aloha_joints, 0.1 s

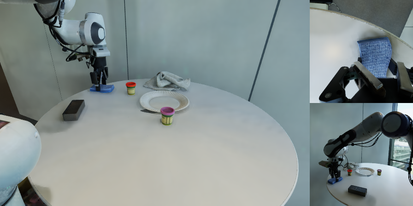R joints 22 25 -2 -97 0 120 98, 619 228 15, -3 -1 -100, 98 20 -3, 63. Camera -62 -350 346, 84 33 -44, 38 -92 3
[0.385, 0.434, -0.036, -1.688, -0.001, 2.092, 1.714, 0.72]

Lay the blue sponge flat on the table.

[0.383, 0.427, -0.038, -1.717, 0.001, 2.141, 1.716, 0.27]
